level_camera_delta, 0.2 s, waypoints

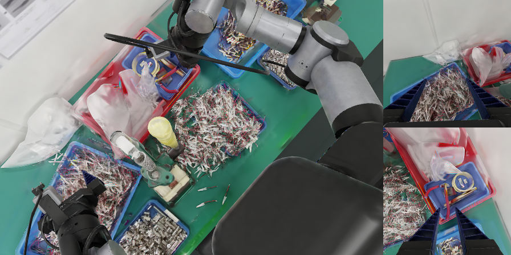R -51 877 371, -36 92 -13, -43 -4 90, 39. L -316 791 1, -50 61 62, 79 2 61, 103. Camera 1007, 0 98 19, 100 0 0

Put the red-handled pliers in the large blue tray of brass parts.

R495506498499494499499
